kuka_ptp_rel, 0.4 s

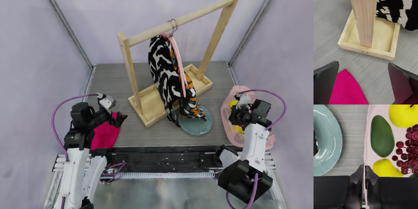R joints -34 52 40 -43 -22 -28, 210 -388 125, 64 1 -77, 2 -100 0, 3. L joints 2 32 40 -34 38 22, 213 216 234, 72 -60 -35, -66 -74 -8, 86. Camera -113 16 852, 50 2 -87, -1 -100 -2

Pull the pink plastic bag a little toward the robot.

R: PTP_REL {A1 0.08, A2 -0.34, A3 -0.30, A4 0.46, A5 0.10, A6 0.14}
R: GRIP(0.0)
